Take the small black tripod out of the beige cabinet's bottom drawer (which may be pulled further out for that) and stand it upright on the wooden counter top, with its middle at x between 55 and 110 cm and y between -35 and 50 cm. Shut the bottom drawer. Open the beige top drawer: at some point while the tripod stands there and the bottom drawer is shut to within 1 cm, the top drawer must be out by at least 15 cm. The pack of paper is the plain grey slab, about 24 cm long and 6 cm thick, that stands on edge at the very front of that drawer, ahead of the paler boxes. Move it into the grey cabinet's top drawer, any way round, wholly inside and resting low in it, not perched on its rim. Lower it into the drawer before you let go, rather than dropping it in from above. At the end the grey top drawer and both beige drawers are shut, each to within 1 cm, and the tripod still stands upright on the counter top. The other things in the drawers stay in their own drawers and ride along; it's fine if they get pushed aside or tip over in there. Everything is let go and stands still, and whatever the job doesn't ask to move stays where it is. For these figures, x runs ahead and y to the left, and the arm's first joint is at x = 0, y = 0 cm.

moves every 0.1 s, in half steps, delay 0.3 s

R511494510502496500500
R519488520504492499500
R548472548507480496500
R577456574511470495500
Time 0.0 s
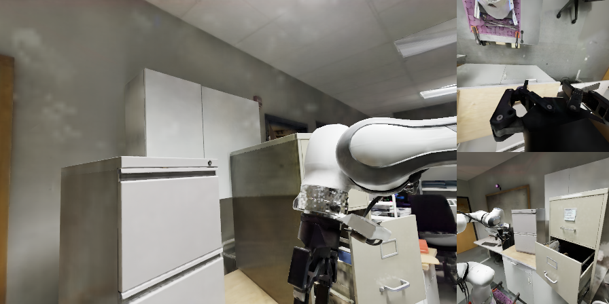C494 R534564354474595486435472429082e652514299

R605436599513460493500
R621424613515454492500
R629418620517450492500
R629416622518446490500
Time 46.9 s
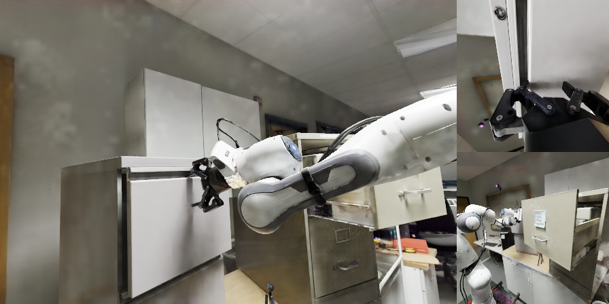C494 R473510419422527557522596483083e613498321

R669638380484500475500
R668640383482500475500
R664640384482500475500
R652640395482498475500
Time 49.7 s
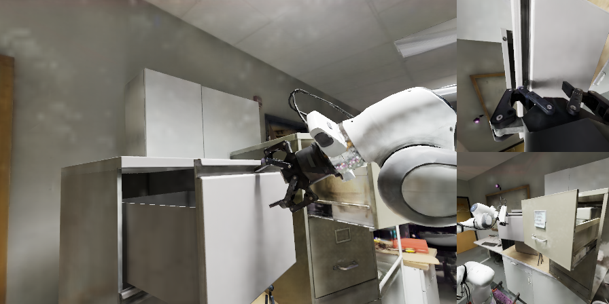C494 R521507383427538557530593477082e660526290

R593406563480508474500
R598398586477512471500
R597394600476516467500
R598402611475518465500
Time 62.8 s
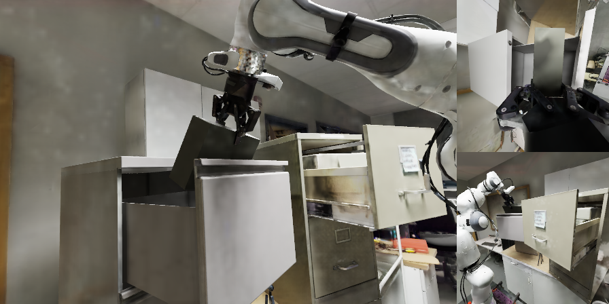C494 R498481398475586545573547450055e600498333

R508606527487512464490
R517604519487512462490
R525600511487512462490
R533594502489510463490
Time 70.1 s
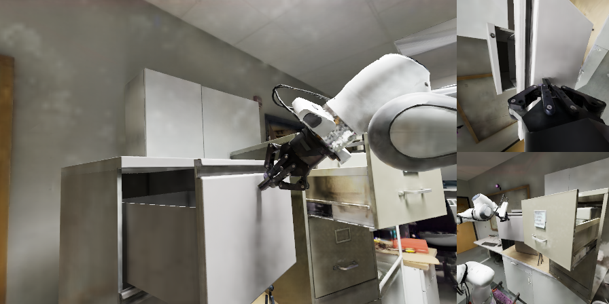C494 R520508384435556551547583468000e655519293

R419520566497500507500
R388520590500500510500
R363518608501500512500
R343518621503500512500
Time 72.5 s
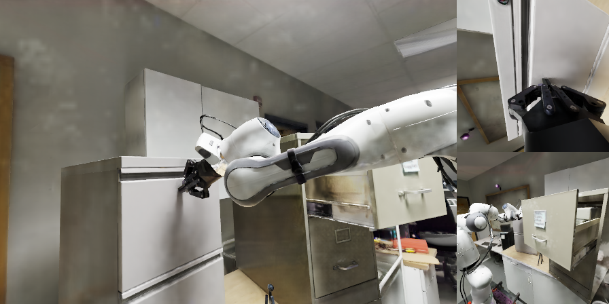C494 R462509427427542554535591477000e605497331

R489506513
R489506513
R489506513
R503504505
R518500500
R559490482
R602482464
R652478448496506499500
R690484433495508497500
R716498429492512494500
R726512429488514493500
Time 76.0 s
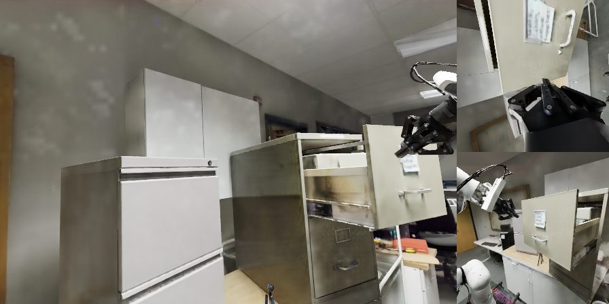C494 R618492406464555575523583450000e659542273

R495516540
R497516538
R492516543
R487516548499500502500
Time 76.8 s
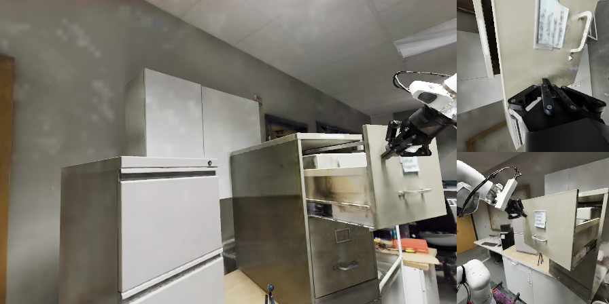C494 R616492415467556576524583449000e658534278

R412514703515502511500
R407514717517502510500
R405514719517504510500
R405512717517504510500
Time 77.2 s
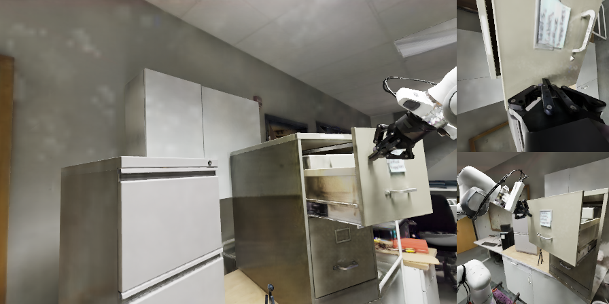C494 R610493430465550579522586455000e658528284

R414512695512504509500e458404647
R423512672511504510500e457420641
R438512640504502507500
R450512610501502506500
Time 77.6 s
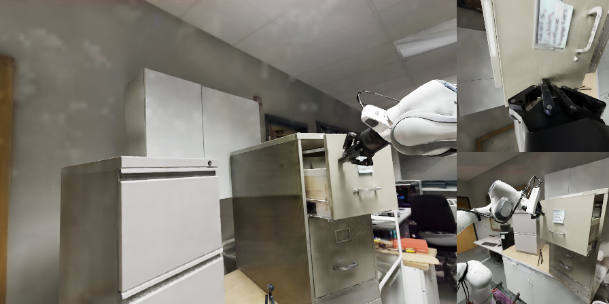C494 R598493457463540583518591464000e655516299

R461512587
R465512572497502505500
R472512558497502505500
R475512549497502507500
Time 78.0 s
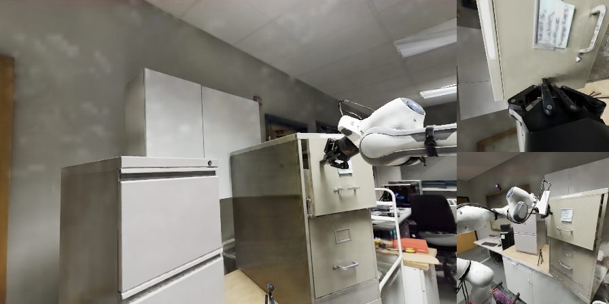C494 R591493473462537585518593467000e650508313

R477512544497502507500
R477512544497502507500
R477512542496502507500
R477512542496502509500
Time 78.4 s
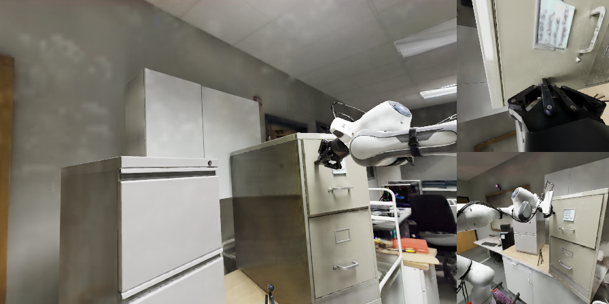C494 R589493478463537585519593467000e648506319

R480512536496502509500
R483512531496502509500
R484512528498502509500
R484512528498502509500
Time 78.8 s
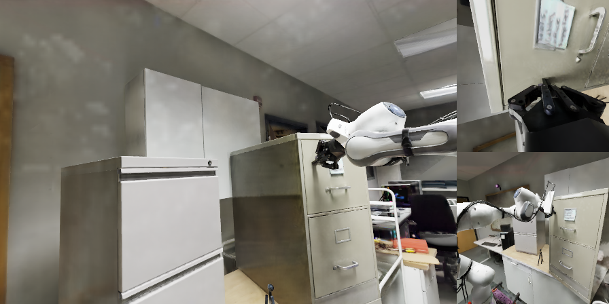C494 R588493480463538585519592467000e647505321

R484512528498502509500
R484512528498502509500
R484512528498502509500
R484512528498502509500
R491510512498502509500
R497508497498502509500
R517500451498502509514
R538494407498502509505
R550496363496502507540
R557508331494500508540
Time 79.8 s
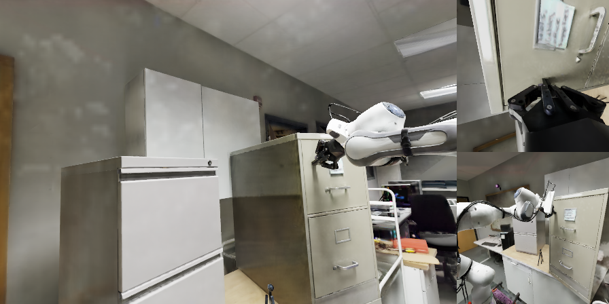C494 R588492480463537585519593467003e647506318

R546520344491498506540
R533532369491498506540
R515542414491498504540
R503546452491498504540
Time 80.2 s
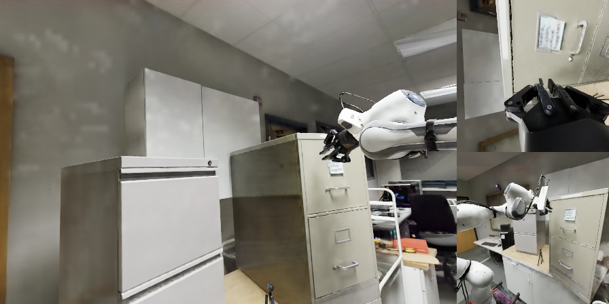C494 R595485463464535587517594469025e651510308

R496546474489500505540
R494544485488500503532
R495540489490502502523
R497538488490502502515
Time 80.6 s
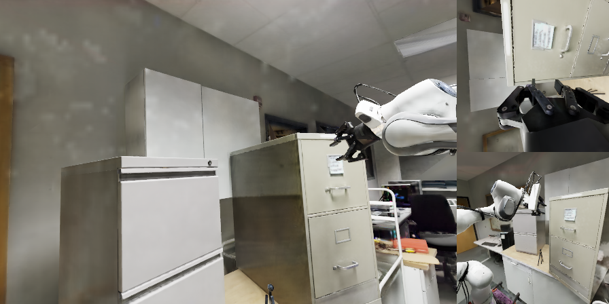C494 R598485454462534586516594470059e655516299

R499530488493502504507
R502520489
R504510491
R505502495
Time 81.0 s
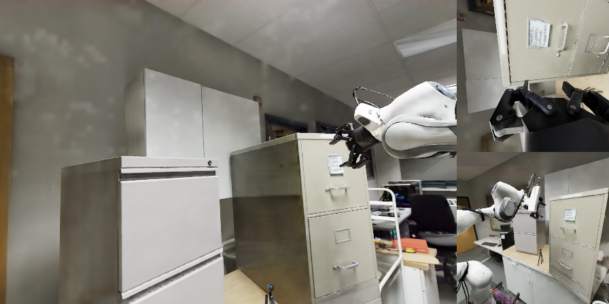C494 R597489454463537585516593467082e656517299

hold
hold
hold
R499500502
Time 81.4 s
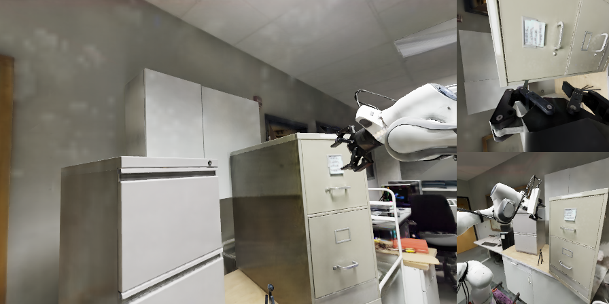C494 R598490452462537585514593466082e656518298

R499500504
R499500504
R499500504
R499500504
R499500504
R499500504
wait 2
R500496502
R500496502
R502496501
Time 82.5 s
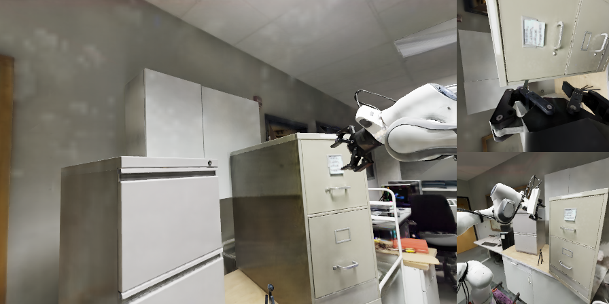C494 R597491453463538585515593465082e656518298

R500496502
R500496502
R500496502
R500496502
R500496502
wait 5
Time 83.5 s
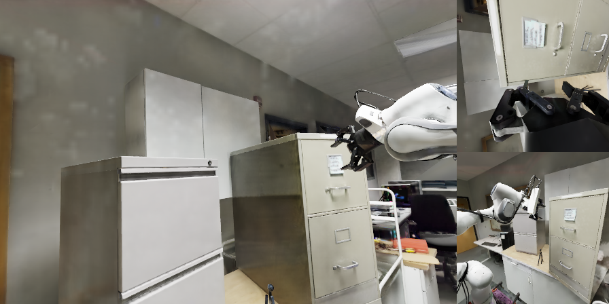C494 R598490453463538585515593465082e656517298

done
